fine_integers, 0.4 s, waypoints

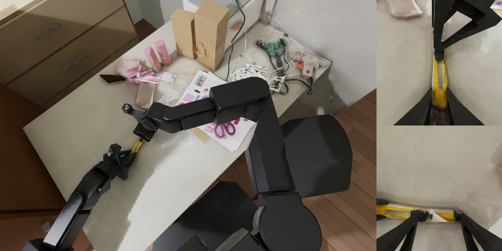R 611 -83 28, 33 33 -89, 46 -88 -16, 60. L 572 12 13, 30 -74 -60, -93 -37 -1, 19. Base. Camera 260 -96 722, 34 -17 -92, -62 -78 -9
61093,-8302,2771,-27585,-6207,-5827,6006,57189,1227,1267,20162,-13750,10075,1898,0,0,0

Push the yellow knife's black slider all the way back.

61079,-8714,3100,-27845,-5833,-5630,8040,57129,1194,1264,20153,-13764,10054,0,0,0,0
